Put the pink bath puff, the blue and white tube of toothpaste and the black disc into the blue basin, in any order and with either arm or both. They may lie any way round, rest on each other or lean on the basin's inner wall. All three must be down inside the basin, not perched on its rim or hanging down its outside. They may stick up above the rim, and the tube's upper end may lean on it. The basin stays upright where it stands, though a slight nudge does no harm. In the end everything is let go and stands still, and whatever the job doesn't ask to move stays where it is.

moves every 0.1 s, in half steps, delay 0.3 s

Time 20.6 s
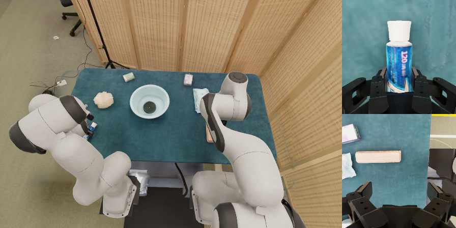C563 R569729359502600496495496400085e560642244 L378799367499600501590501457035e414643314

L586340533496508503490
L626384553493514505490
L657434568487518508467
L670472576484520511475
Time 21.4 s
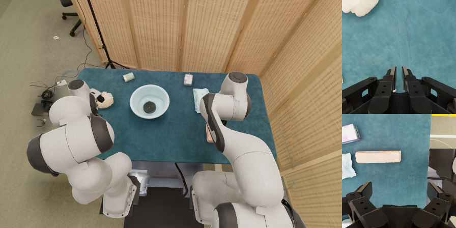C563 R569729359502600496495496400085e560642244 L404768382492600497585505448002e439635295

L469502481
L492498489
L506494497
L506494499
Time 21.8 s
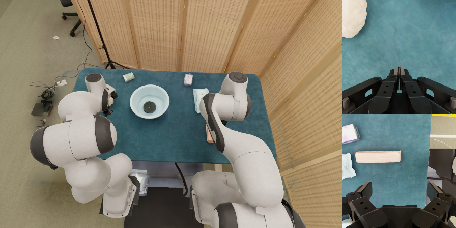C563 R569729359502600496495496400085e560642244 L409768385490599495584506446001e440635298

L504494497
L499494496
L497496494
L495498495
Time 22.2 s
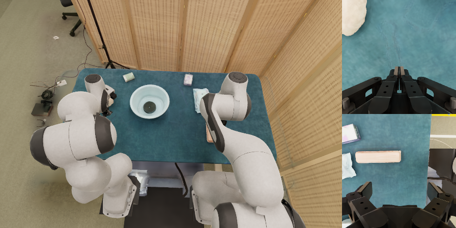C563 R569729359502600496495496400085e560642244 L410768386489599495583506445001e440635297

L497500496
hold
hold
hold
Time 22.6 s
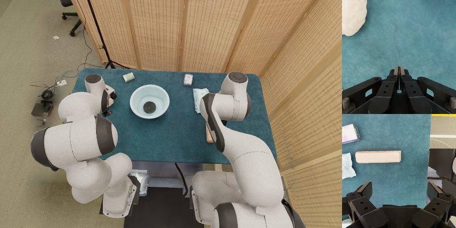C563 R569729359502600496495496400085e560642244 L410767385489599495583507444001e441635297

hold
hold
hold
L486504486500498498540
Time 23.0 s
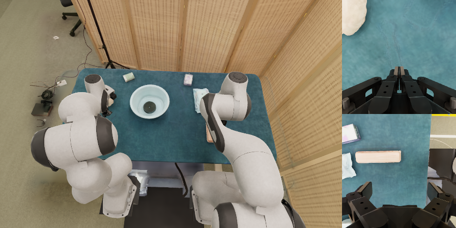C563 R569729359502600496495496400085e560642244 L410768385489599495583507444001e441635296

L471506472500498498540
L440514443502494498540
L414518421503490495540
L393522400507484495540
L381524390509482492540
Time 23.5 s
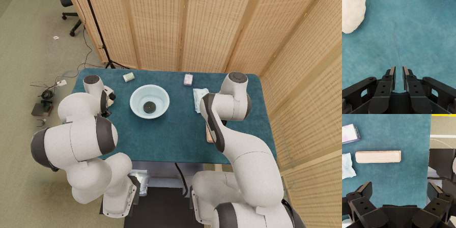C563 R569729359502600496495496400085e560642244 L408768383490599495583505445017e441635296

L378524384511482492540
L380526384511482492540
L392524394509484494531
L402522404507486495523
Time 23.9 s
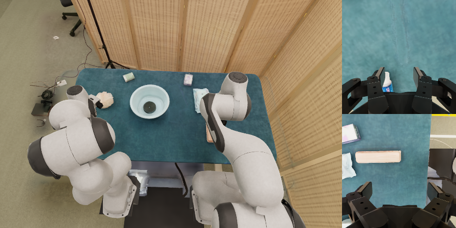C563 R569729359502600496495496400085e560642244 L393772369495600495588502452049e440635293

L426518431506490497515
L444516452504494497507
L468514477
L483512495
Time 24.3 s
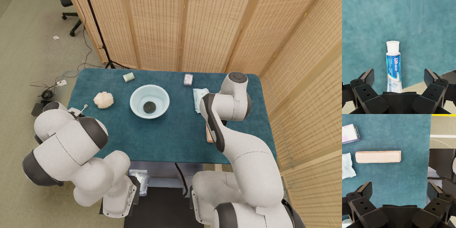C563 R569729359502600496495496400085e560642244 L374775350499600499592500461085e437634290

L490512504
L493510505
L493510505
L493510505
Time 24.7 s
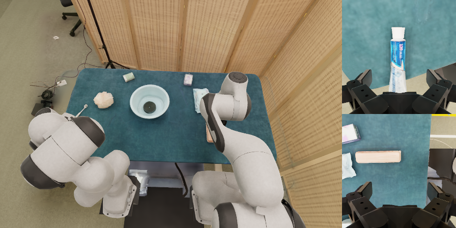C563 R569729359502600496495496400085e560642244 L371775347500600499592500462085e435634290

L493508505
L495506505
L497504505
L499500506
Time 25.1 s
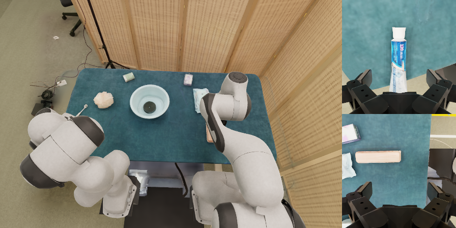C563 R569729359502600496495496400085e560642244 L371776347500600500592500462085e435634290

L501498506
L501498504
hold
hold
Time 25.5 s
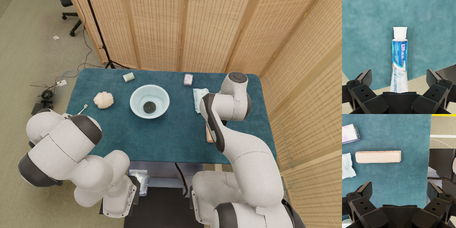C563 R569729359502600496495496400085e560642244 L370777347500600500592500462085e433635291

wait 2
L502524498
L501548496
L501584496500502500500
L503612493
L503612493
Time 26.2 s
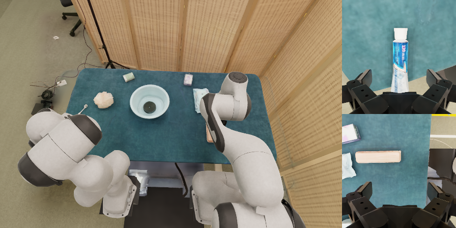C563 R569729359502600496495496400085e560642244 L370778348500600500592500462085e432635292

L503600493
L499578496
L494558503
L493534505
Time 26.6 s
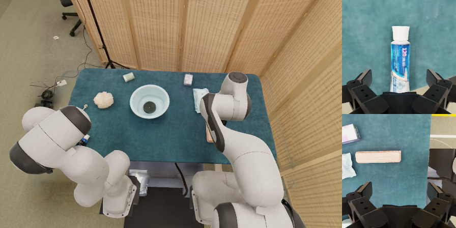C563 R569729359502600496495496400085e560642244 L371791347500600501592501462085e422637301

L493518507
L495506507500504502460
L497502505500502502460
L497500505500502502460
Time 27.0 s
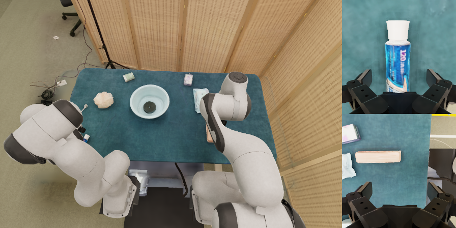C563 R569729359502600496495496400085e560642244 L371799346501600500592499461085e414641308

L498500502500502502460
L498500502500500502460
L500500502500500500460
L500500502500500500460
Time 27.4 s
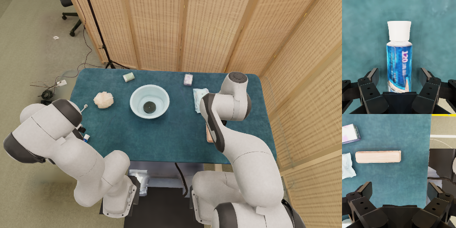C563 R569729359502600496495496400085e560642244 L370800347500600500592500460060e413641308

L502500500500500500462
L502500500500500500465
L502502500500500500465
L502502500500500500465
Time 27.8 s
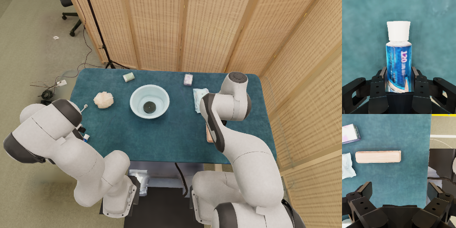C563 R569729359502600496495496400085e560642244 L370800347500600500592500460035e413641308

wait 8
L502476500
L502452500
L502402500
L504356497
L522318511
L542298522
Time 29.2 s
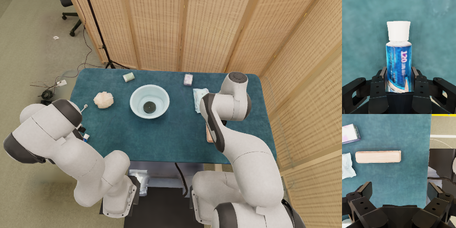C563 R569729359502600496495496400085e560642244 L370799347499600500591501460035e415641307

L587332551500502502490
L627376573499506504490
L656428588493512507490
L669466590489516508490
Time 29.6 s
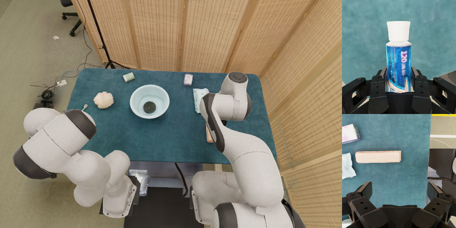C563 R569729359502600496495496400085e560642244 L371779350499600499591500459035e430635295

L664484589485518508490
L656488586484520511490
L645486592480522511490
L638486599478524512490
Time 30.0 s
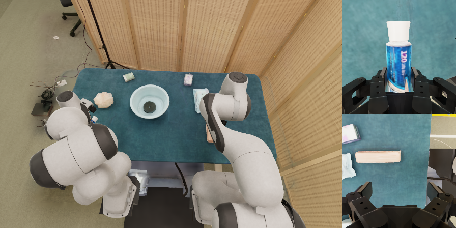C563 R569729359502600496495496400085e560642244 L392769365494600498588504453035e444635288

L637486606476524512490
L637490610474522512490
L638492612473522510490
L638494613473520510490
